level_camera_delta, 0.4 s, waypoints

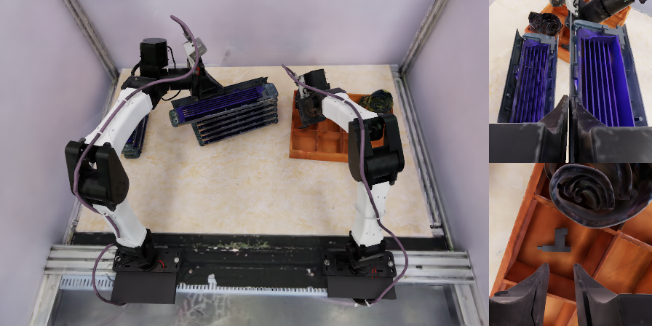R 168 900 647, -11 85 52, 96 -5 28, 26. L -104 679 611, 93 26 26, 32 -23 -92, 4. Camera 956, -5 88 48, 100 6 0

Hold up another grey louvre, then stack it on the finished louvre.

R499484508505500501501 L497516513495500498496
